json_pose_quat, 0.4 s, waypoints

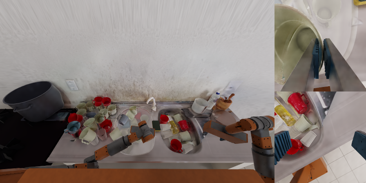R 351 -486 311, 30 -17 -94, -50 -87 0, 87. L 399 -32 197, 24 -4 -97, -14 -99 1, 6. Base. Camera 56 1 925, 77 1 -63, 1 -100 -1
{"right": {"position": [0.351, -0.486, 0.311], "rotation": [0.045, 0.951, -0.253, 0.171], "gripper": 0.087}, "left": {"position": [0.399, -0.032, 0.197], "rotation": [0.012, 0.990, -0.070, 0.122], "gripper": 0.006}, "base": [0.000, 0.000, 0.000]}

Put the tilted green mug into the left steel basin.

{"right": {"gripper": 0.088}, "left": {"position": [0.383, -0.047, 0.197], "rotation": [0.010, 0.987, -0.089, 0.130], "gripper": 0.000}, "base": [0.000, 0.000, -0.001]}
